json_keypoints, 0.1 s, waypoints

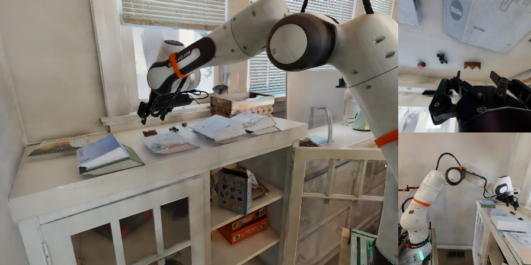R 823 -105 65, 49 -10 -86, 20 98 0, 87. Camera 127 547 277, 55 -79 -27, -82 -57 -3
{"arm": {"points": [763.8, -92.7, 168.8, 812.3, -157.2, 65.2, 833.8, -52.6, 65.2]}}

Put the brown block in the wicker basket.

{"arm": {"points": [778.4, -94.9, 142.3, 825.8, -160.3, 38.6, 847.8, -55.3, 37.9]}}
